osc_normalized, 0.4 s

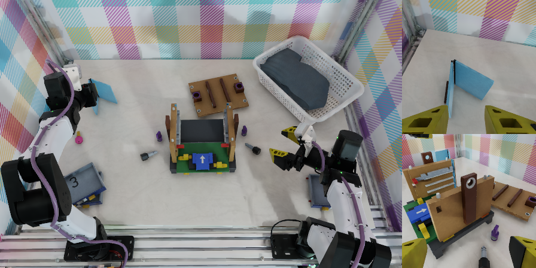R 259 -226 189, 58 79 -21, 80 -59 0, 68. L 462 373 195, 85 3 -52, 10 -99 10, 30. Camera -159 -6 967, 50 1 -87, -1 -100 -1

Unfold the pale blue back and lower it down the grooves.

[0.000, 0.000, 0.000, 0.000, 0.000, 0.000, -0.50, 0.023, 0.030, -0.376, 0.024, -0.017, 0.010, 0.36]
